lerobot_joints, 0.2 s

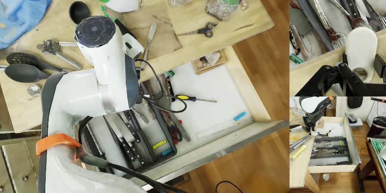R joints -14 39 5 -84 -4 123 11, 707 -127 12, 0 -1 -100, 34 94 -1, 48. Camera 533 -155 622, 15 -5 -99, -32 -95 0
{"j1.pos": -13.9, "j2.pos": 39.0, "j3.pos": 4.9, "j4.pos": -83.9, "j5.pos": -3.8, "j6.pos": 123.0, "j7.pos": 11.4, "grip.pos": 54}

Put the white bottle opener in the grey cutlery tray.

{"j1.pos": -14.2, "j2.pos": 36.7, "j3.pos": 5.1, "j4.pos": -84.6, "j5.pos": -3.4, "j6.pos": 121.4, "j7.pos": 10.9, "grip.pos": 8}
